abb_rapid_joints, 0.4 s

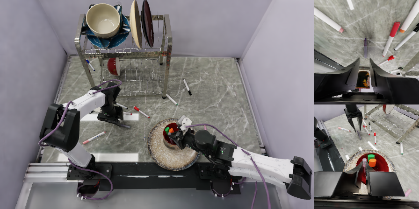R joints 64 35 12 4 10 5, 138 -72 138, 56 78 -29, 81 -59 -1, 10. L joints -19 93 57 -54 -1 -94, 244 187 53, 0 0 -100, 97 -25 0, 34. Camera -184 8 956, 51 -2 -86, -1 -100 2
T_ROB_R: MoveAbsJ [63.6,34.8,12.4,4.2,9.5,4.8], vmax, fine, tool0;
T_ROB_R: g_MoveTo 10.4;
T_ROB_L: MoveAbsJ [-19.3,92.9,56.5,-54.5,-0.7,-94.2], vmax, fine, tool0;
T_ROB_L: g_MoveTo 33.8;

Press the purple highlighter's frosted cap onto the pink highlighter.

T_ROB_R: MoveAbsJ [63.6,35.3,11.9,4.7,9.5,4.3], vmax, fine, tool0;
T_ROB_R: g_MoveTo 0.0;
T_ROB_L: g_MoveTo 34.2;
